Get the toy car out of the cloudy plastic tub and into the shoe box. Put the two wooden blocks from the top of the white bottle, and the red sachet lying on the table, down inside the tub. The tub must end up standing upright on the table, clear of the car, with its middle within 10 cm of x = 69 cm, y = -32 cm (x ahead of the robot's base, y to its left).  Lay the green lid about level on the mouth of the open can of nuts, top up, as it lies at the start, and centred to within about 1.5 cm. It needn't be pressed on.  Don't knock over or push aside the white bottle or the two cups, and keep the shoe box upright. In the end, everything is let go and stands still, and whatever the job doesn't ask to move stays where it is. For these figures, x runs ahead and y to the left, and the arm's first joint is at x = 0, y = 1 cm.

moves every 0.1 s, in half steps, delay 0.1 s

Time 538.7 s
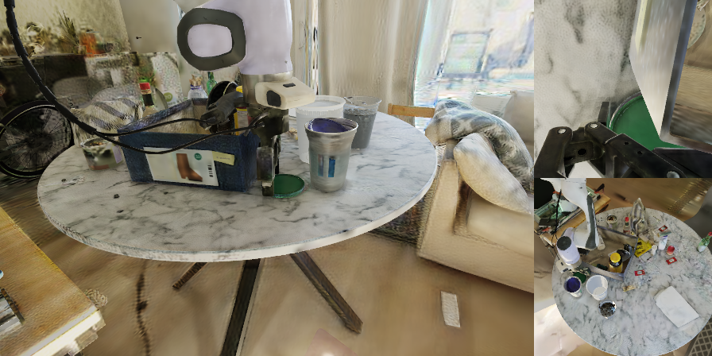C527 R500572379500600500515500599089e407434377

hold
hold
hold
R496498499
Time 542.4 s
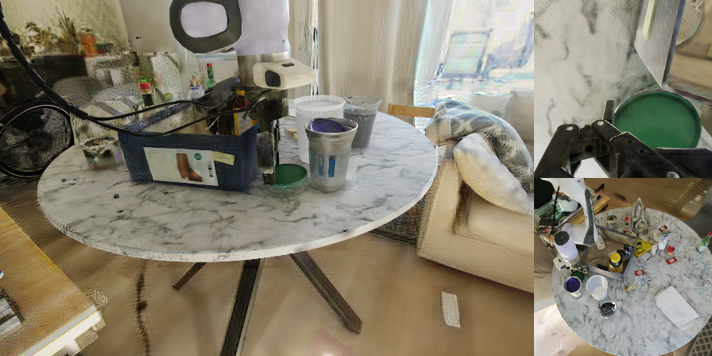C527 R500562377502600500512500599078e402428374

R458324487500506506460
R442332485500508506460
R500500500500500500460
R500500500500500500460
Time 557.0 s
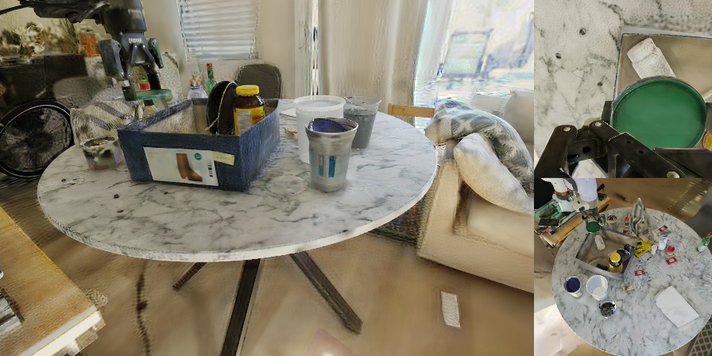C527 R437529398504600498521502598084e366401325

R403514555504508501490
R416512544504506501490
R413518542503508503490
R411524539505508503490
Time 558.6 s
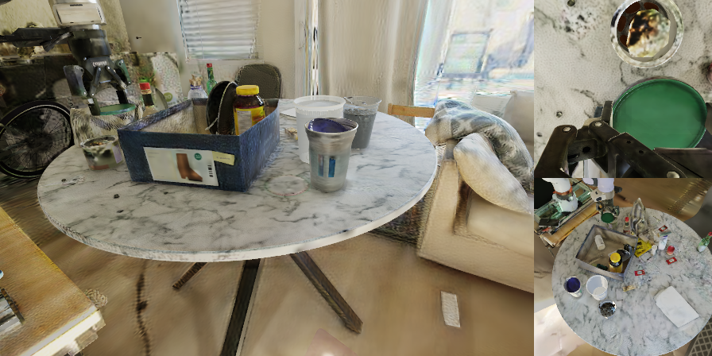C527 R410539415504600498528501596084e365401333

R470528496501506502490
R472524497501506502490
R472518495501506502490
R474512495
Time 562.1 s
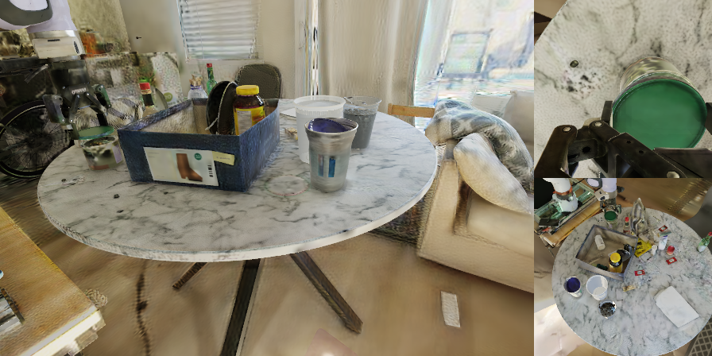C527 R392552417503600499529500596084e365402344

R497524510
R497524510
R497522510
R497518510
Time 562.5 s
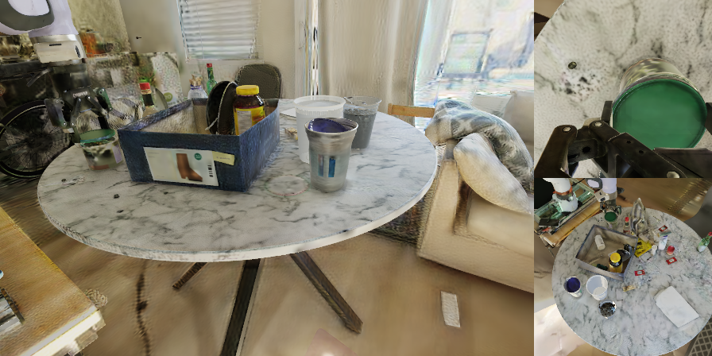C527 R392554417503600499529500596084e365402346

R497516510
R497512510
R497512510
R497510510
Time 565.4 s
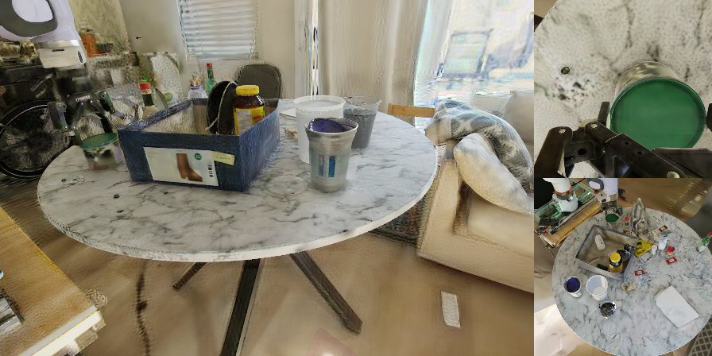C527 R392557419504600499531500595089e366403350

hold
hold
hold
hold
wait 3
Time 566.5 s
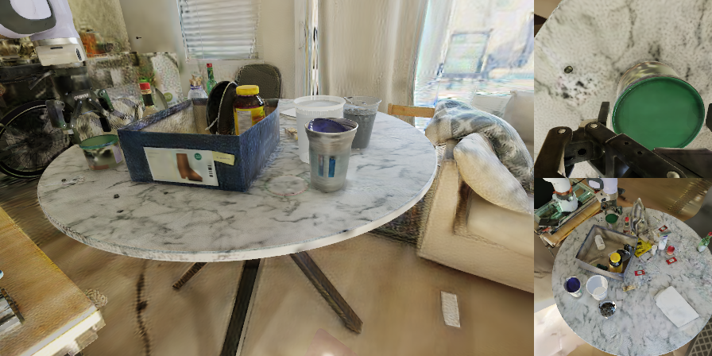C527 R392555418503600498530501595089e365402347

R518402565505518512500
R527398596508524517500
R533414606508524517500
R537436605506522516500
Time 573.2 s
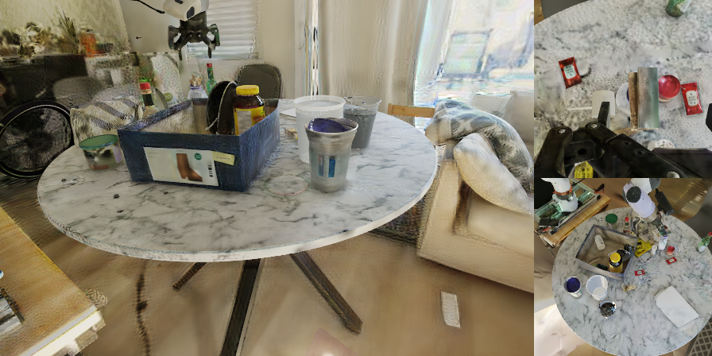C527 R442518500479582553593501536089e383422382

R501510498501500498482
R499520496501500498485
R501530496502500499495
R501538498
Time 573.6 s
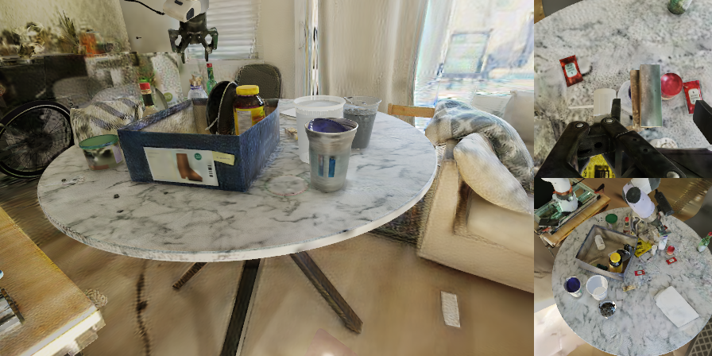C527 R442520499479583552593502536070e383422382

R503542503
R508540508505500495500
R512534511505502495500
R513532514505502495500
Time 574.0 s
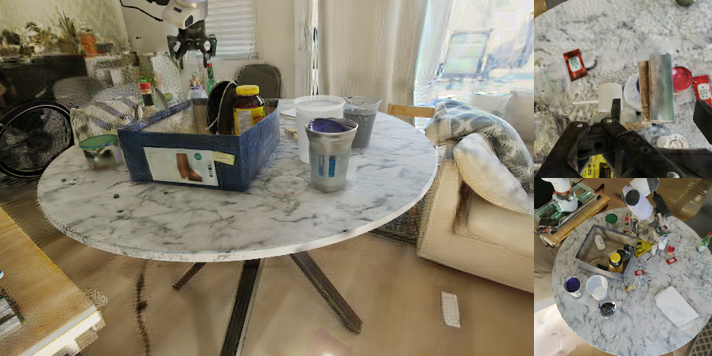C527 R440524498478583551593503536070e383423382

R515530514505502495500
R515530514507500496500
R515530514507500496500
R515528514505500495500
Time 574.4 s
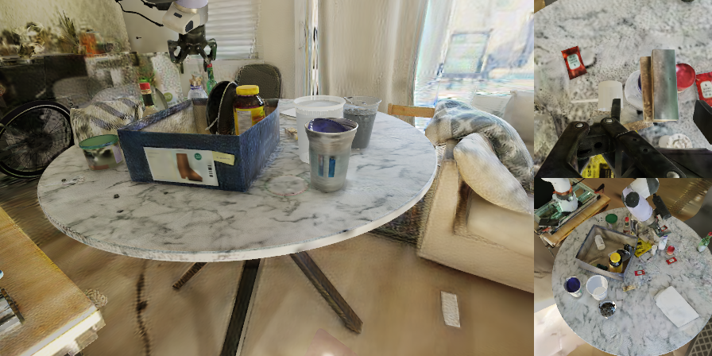C527 R440527498478583551593503536070e383424383

R515526514505502495500
R514520516505502495500
R514516516505502495500
R514514516505500495500
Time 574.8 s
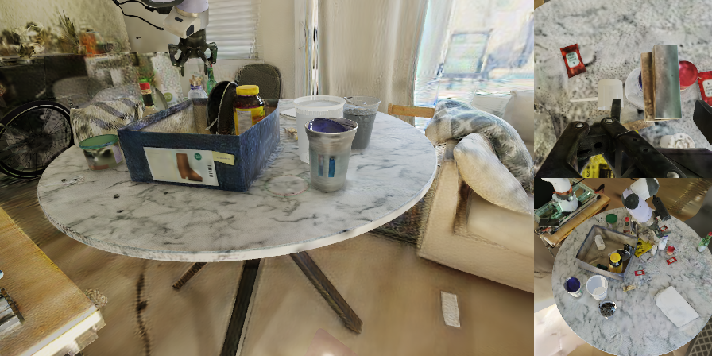C527 R440529497478583551593503536070e384424384

R516512517507500496500
R516512517507500496500
R516512517505502495500
R513512514505502495500
R509508513
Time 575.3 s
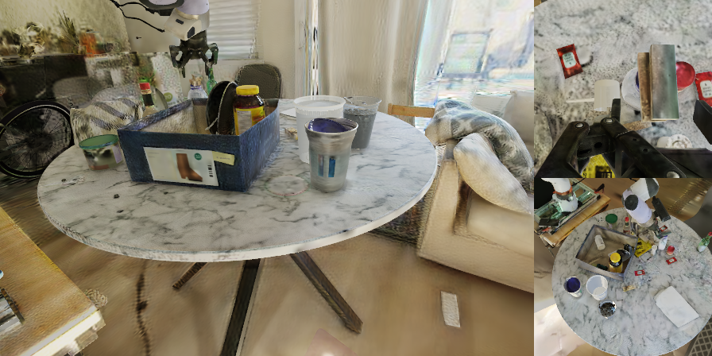C527 R441530498479583552593501536070e384425384

R506502510
R504498507
R505494505
R503496505
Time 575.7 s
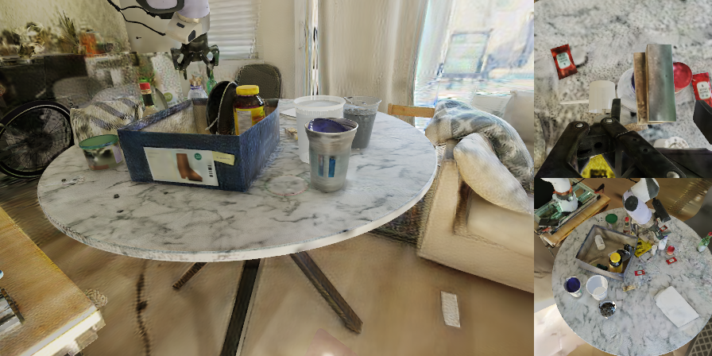C527 R442531499480582554593500536070e384426385

hold
hold
hold
hold
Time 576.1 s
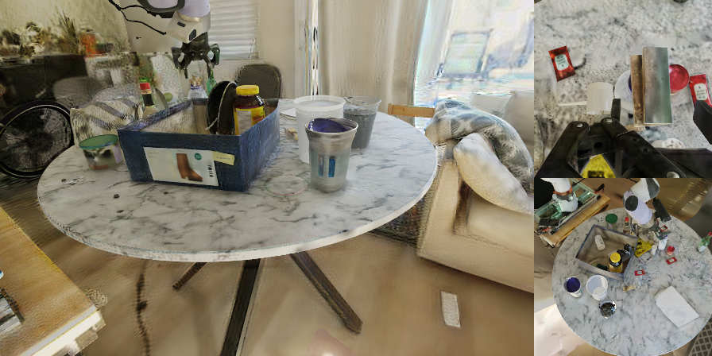C527 R442531500480582554593499535070e385426385

hold
hold
hold
R499498498500500500460
R499498498500500500460
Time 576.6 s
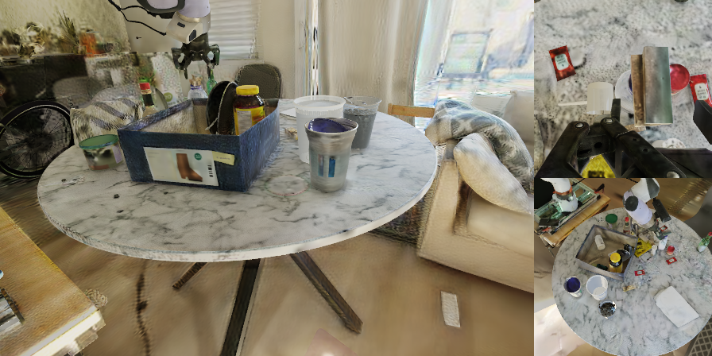C527 R442531500480582554593499536069e385426385

R499498498500500500460
R499498498500500500460
R499498498500500500460
R499498498500500500461
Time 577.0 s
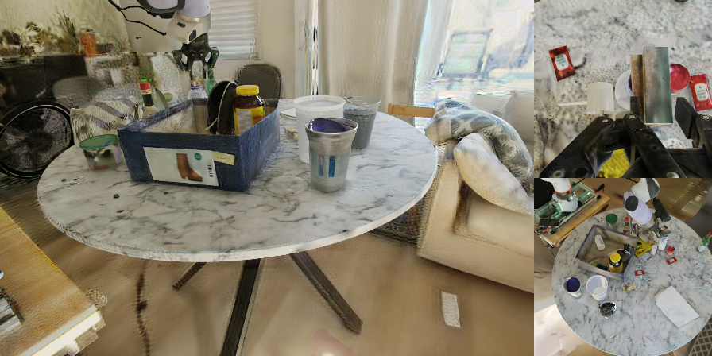C527 R442531500480582554593499536035e385426385

R499498498500500500471
R499498498500500500477
R499498498500500500477
R499498498500500500477
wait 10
R499486498
R499472498
R521456476490500497490
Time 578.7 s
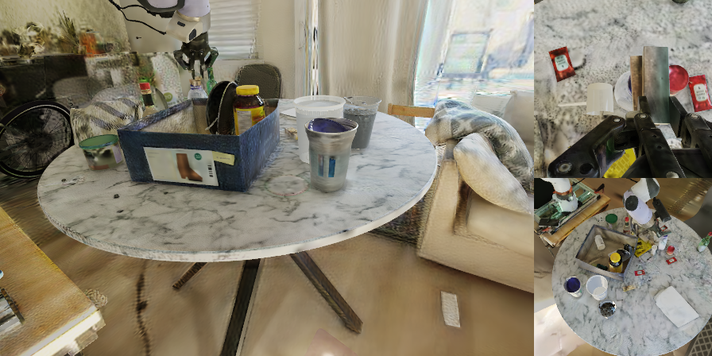C527 R442530500480582554593499535024e384425385

R541446453481498495490
R556454434474500495490
R566462428474502495490
R567474431476502496490
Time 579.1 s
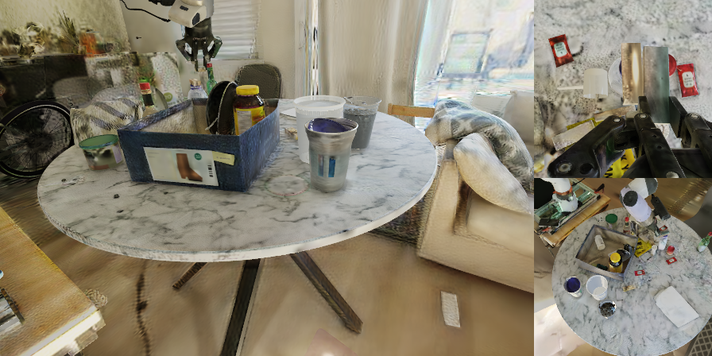C527 R448523493482585549593498537024e384423382

R550488451480502497490
R549492453480502497490
R554494450478502496490
R564490442477502494490
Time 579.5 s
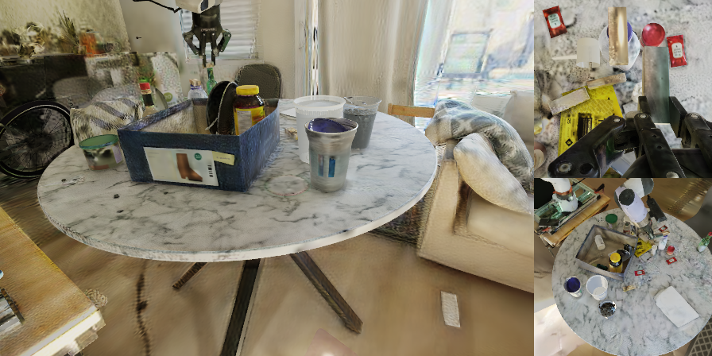C527 R456520484485589542593498537024e385421379

R555490454481502495490
R558488451480502497490
R561488448478502496490
R569486439475502493490
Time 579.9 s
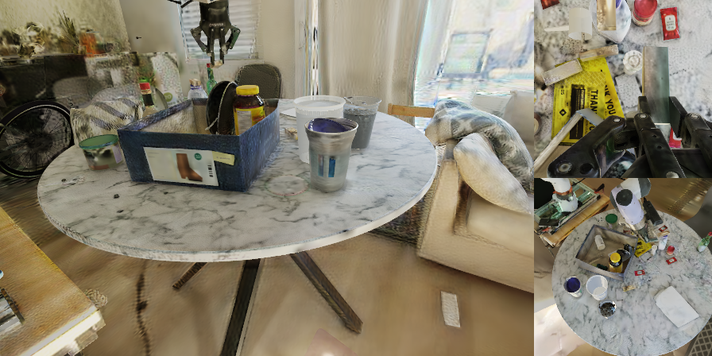C527 R464519476487592536593498538024e386421378

R560490453479504494490
R562490452477504494490
R565492449475504493490
R573492440471504492490
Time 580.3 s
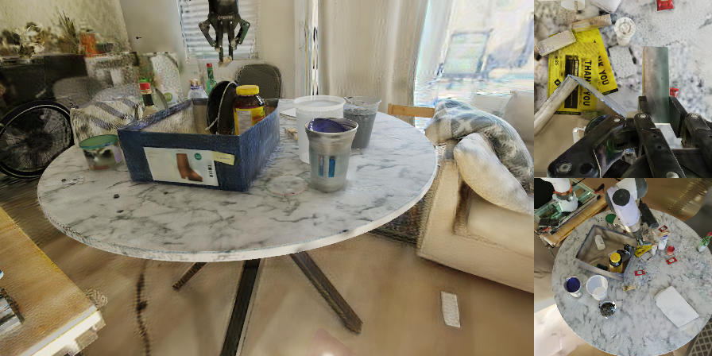C527 R472516468490595529593498538024e388421377

R563496456477504494490
R566498453475504492490
R569498450471502491490
R577496441466502489490
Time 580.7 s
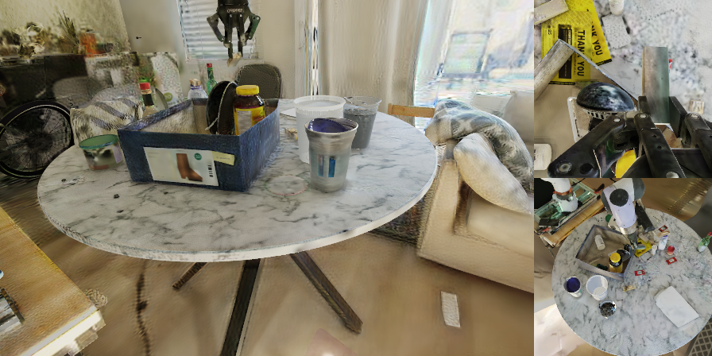C527 R480514459493598520593499538024e390422377

R565496455471504491490
R568496453470504490490
R572494446466504487490
R578492438462504486490
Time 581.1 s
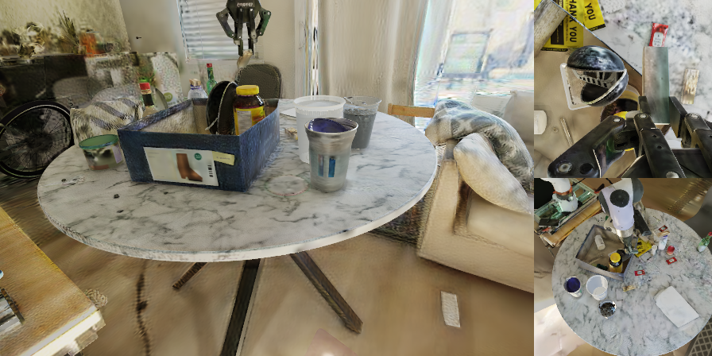C527 R488512450497600509592499539024e392424378

R566494453468504488490
R568498452468504488490
R572500446468504488490
R579500436464504487490
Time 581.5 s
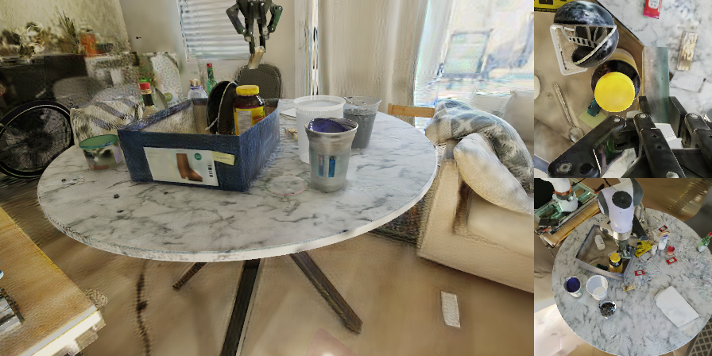C527 R495511442502600497592500539024e394426379

R567500449470504488490
R569502450472504489490
R574504447472504489490
R580506438472502489490
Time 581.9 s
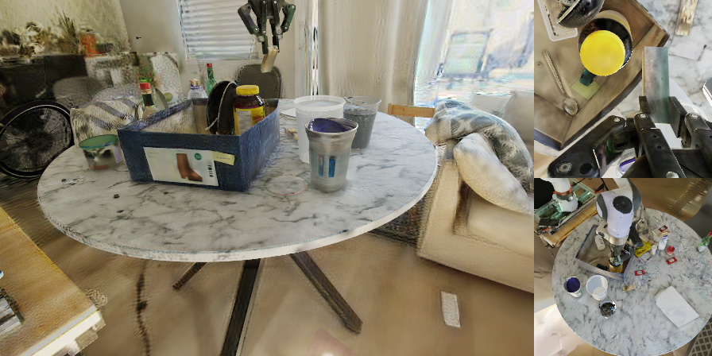C527 R504511433505599486592500538024e397430381

R568506452476502490490
R569508450478500490490
R572508446476498490490
R578508440475496492490
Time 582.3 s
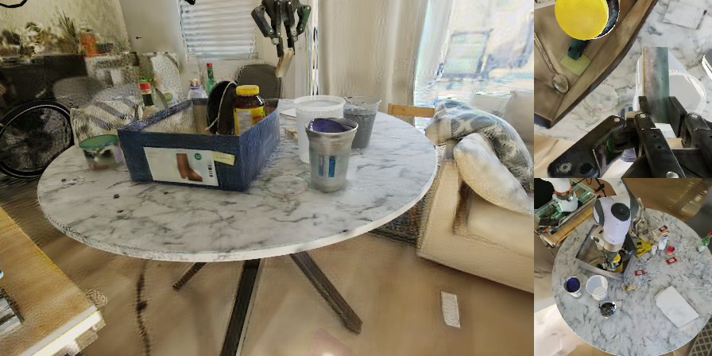C527 R512513424509597478593500536024e401434382

R566506451479496493490
R563508456479496493490
R558508461479498493490
R554508466481496493490
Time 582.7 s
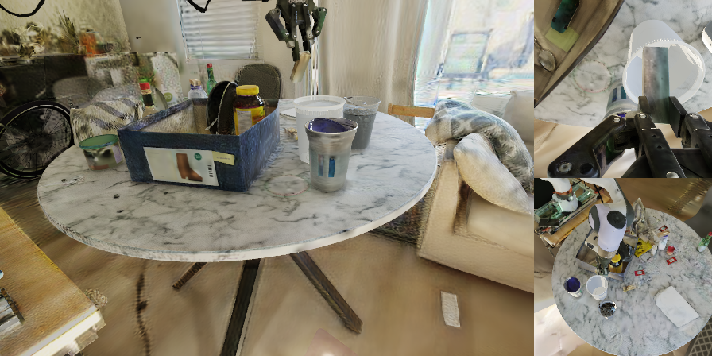C527 R520514416511595472593499536024e405437382

R549508471481496493490
R544506474483496495490
R538502479485496496490
R530500487486496496490
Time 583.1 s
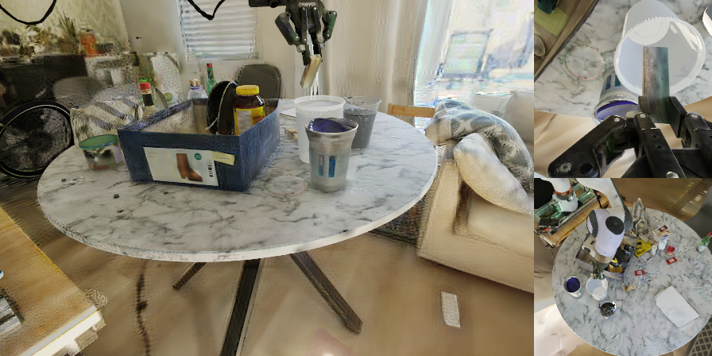C527 R525516412513594469593499536024e407440382

R528500489486496496490
R525502490485496496490
R525506490485498496490
R526508488485498496490
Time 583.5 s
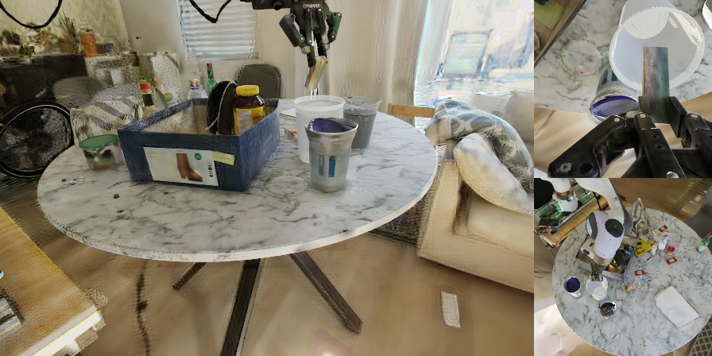C527 R527517410514593467593499537024e409442382

R526508488485498494490
R523504490487498495490
R520500495489498495490
R519496499489498495490
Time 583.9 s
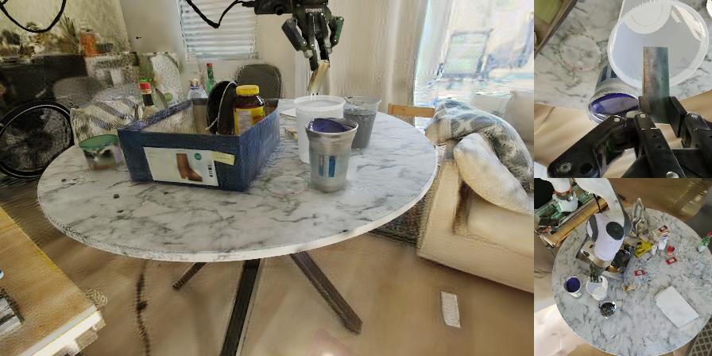C527 R528519408514592465593500537024e410443382

R518494501489496495490
R518496501491498496490
R518496501491498496490
R515498500493498496490
R512496503495498497490
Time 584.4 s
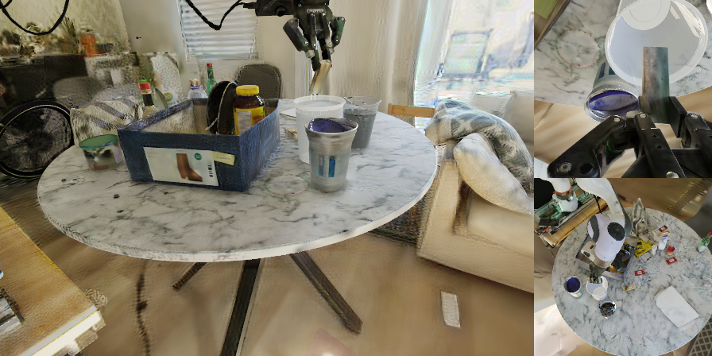C527 R529519408515591462593500537024e410445383

R507494504
R503492503
R501494502
R500496500
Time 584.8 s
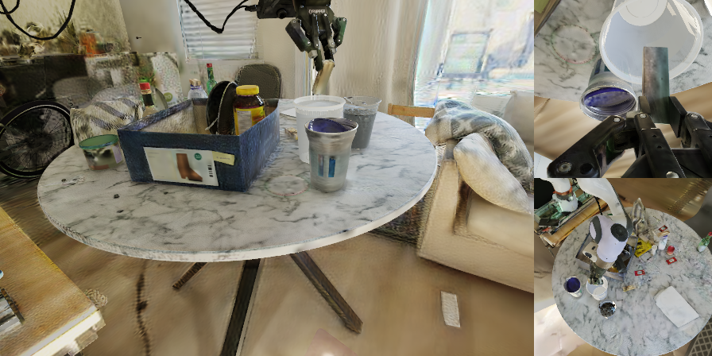C527 R530518409517590461592500538024e411446383

hold
hold
R496502499
R496502501
R496502501
R496502501
R496502501
R496502501
R496502501
R496502501
R496502501
R496502501
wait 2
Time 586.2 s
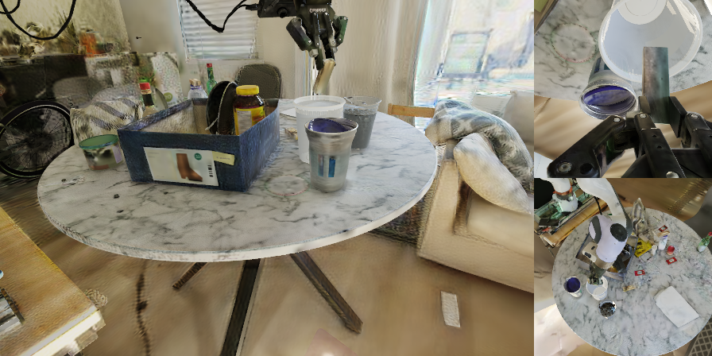C527 R530518408516590460593500538024e411446383

hold
hold
hold
hold
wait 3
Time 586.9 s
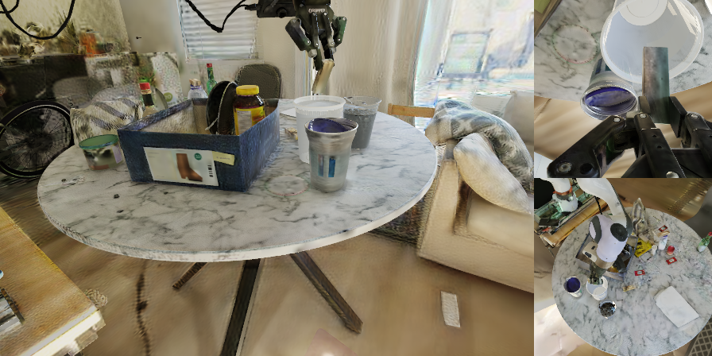C527 R530518408516590461593500538024e411446383

hold
hold
hold
hold
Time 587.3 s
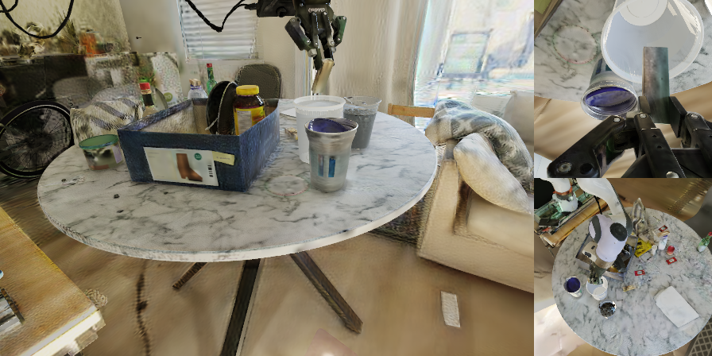C527 R530518408516591461593500538024e411446383

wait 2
R502504501
R501510498
R501524498
R501536498
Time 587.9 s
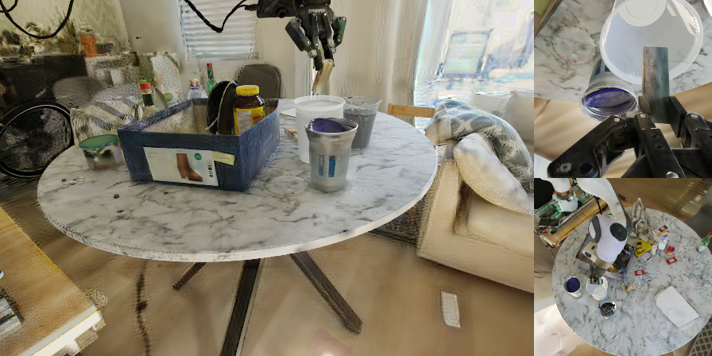C527 R530519408516591461593500538024e411446383

R501554498
R503568497
R505582497
R507588498
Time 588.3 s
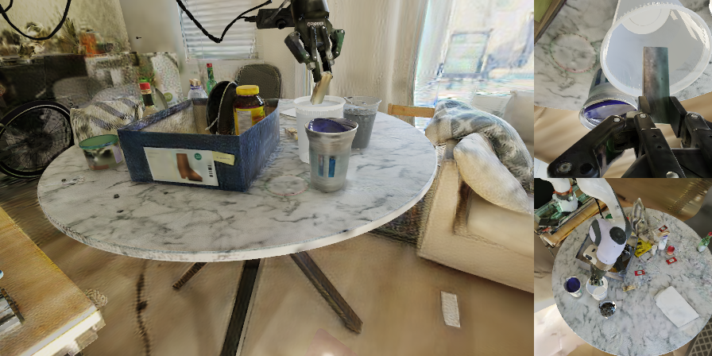C527 R529525408516591462593500538024e410447384

R507574498
R509566498
R509554498
R510548501
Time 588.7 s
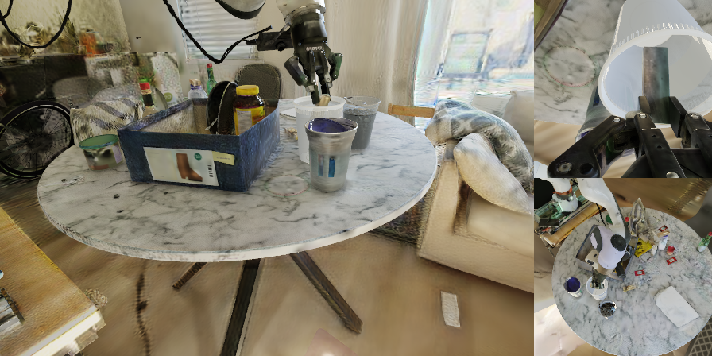C527 R529536408516591461592500538024e411449385

R510538501
R510534501
R510532501
R510530501
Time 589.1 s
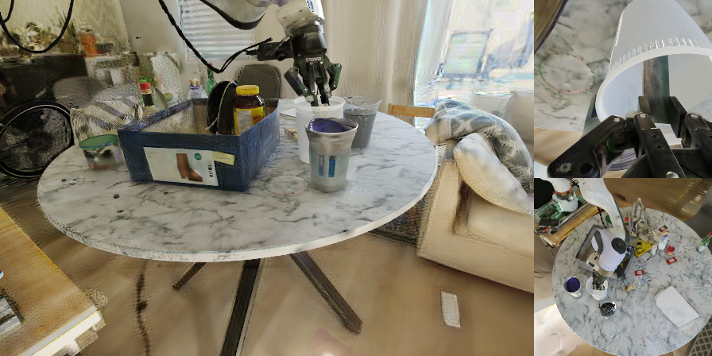C527 R529541408516591461592500538024e411451386

R510530501
R510526501
R511526499
R511526499
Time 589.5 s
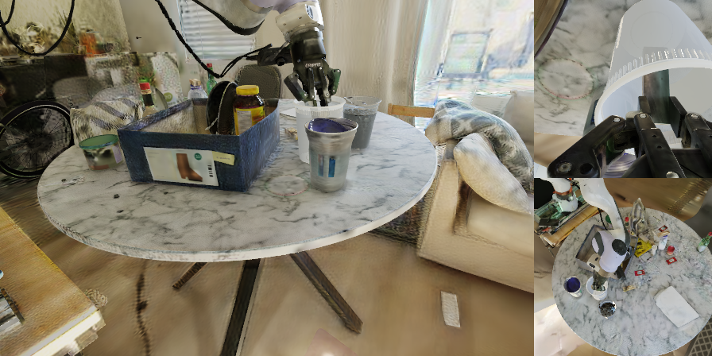C527 R529544408516591461592500538024e412452386

R511522499
R511518499
R511514499
R511512499
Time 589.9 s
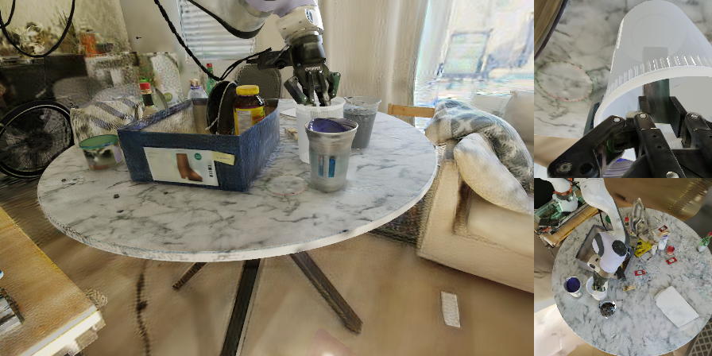C527 R528545408516591461592500538024e412453386

R513510499
R513506499
R513502499
R510498503
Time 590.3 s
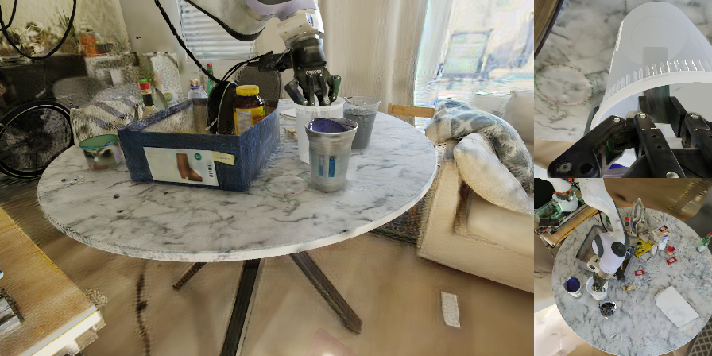C527 R529547408516591461593500538024e412454386

R508496502
R503496503
hold
hold
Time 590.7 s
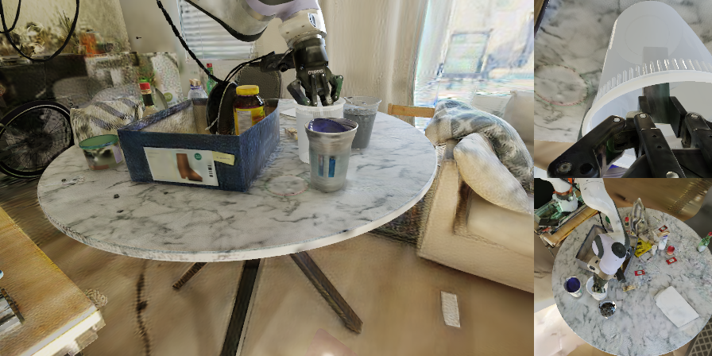C527 R530547408517591462593499538024e413455386

R497498495
R495498495
R495498497
R494500498
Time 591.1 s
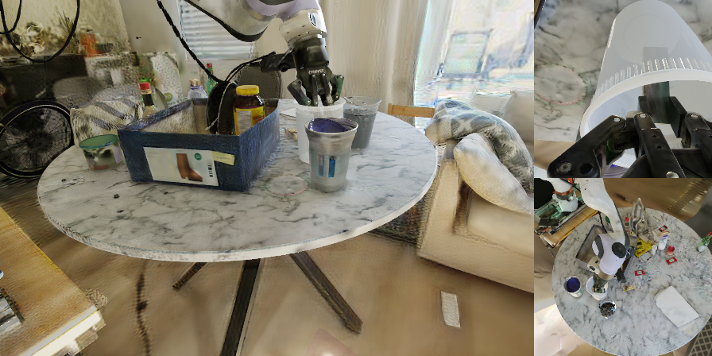C527 R531547408517591461593499538024e413455386

R496500499
hold
hold
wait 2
R498498501499500502514
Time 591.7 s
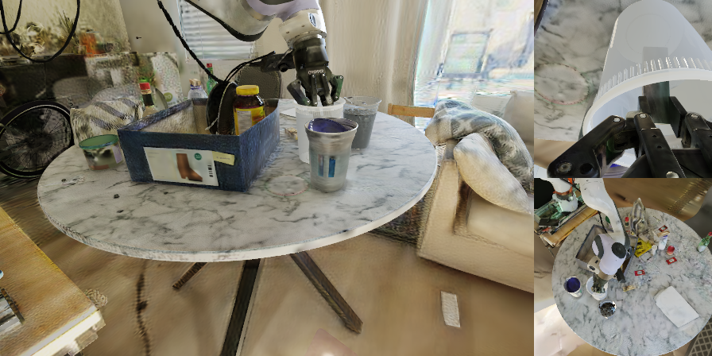C527 R530547408516591461593499538024e413455386

R498498501499500502506
R499500502500500500506
hold
hold
